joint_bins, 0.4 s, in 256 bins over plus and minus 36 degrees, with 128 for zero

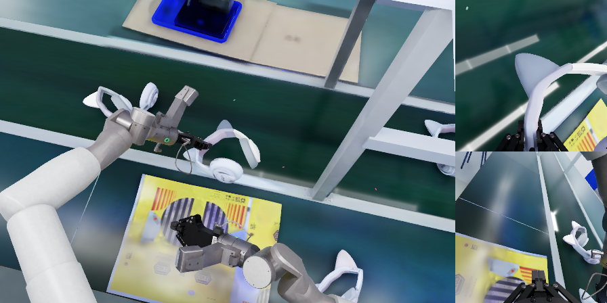R joints 25 20 -63 -119 -11 31 31, 276 201 201, 22 90 -38, 87 0 50, 0. L joints -86 45 114 -66 -103 34 -26, 563 200 82, 29 -60 -74, -46 -77 45, 14. Camera 105 25 1091, 41 10 -91, 23 -97 0

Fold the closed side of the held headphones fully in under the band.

193 163 53 153 54 126 76 0 128 128 128 128 128 128 128 1
